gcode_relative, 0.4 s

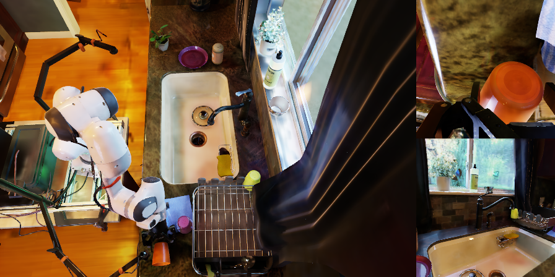R 342 -442 32, 4 -66 -75, 98 19 -11, 76. Camera 522 -549 1284, 3 45 -89, 100 -3 2

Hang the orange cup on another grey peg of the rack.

G91 G1 X-0.2 Y0.5 Z-0.6 A0.0 B0.0 C0.0 S71.5
